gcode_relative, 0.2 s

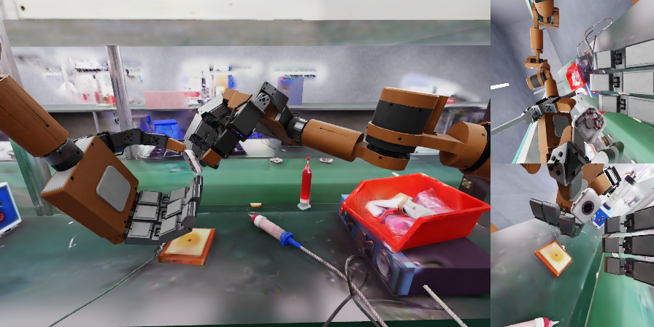R 505 72 216, -52 48 -70, -84 -19 50, 69, tips -131 -46 138, -171 -124 132, -147 -153 130, -123 -178 117. L 477 113 211, 6 -91 41, -37 -40 -84, 45, tips -133 57 131, -148 119 126, -112 135 127, -88 161 116. Base. Camera 72 1 364, 94 0 -35, 0 -100 0

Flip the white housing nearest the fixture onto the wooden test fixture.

T1 G91 G1 X-4.3 Y15.3 Z-6.6 A0.0 B1.2 C2.6 S67.5
T2 G91 G1 X0.0 Y0.0 Z0.0 A0.0 B0.0 C0.0 S43.2
